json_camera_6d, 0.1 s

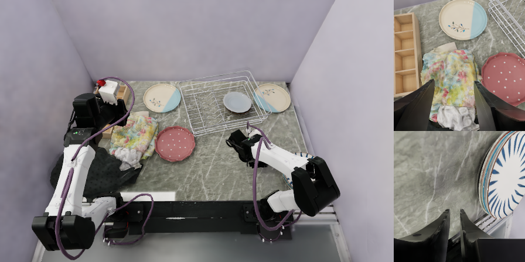R 293 139 941, 59 9 80, 80 -20 -57, 15. L -292 -79 831, 22 -52 83, 97 23 -12, 54. Camera 955, 2 -52 -85
{"right": {"position": [0.293, 0.139, 0.941], "rotation": [-0.103, -0.976, 0.191, 0.800, -0.195, -0.567], "gripper": 0.015}, "left": {"position": [-0.292, -0.079, 0.831], "rotation": [0.129, -0.824, -0.551, 0.967, 0.228, -0.115], "gripper": 0.054}}

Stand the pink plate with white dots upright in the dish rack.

{"right": {"position": [0.242, 0.135, 0.943], "rotation": [0.077, -0.988, 0.133, 0.896, 0.010, -0.444], "gripper": 0.023}, "left": {"position": [-0.292, -0.079, 0.831], "rotation": [0.127, -0.825, -0.551, 0.967, 0.227, -0.117], "gripper": 0.054}}
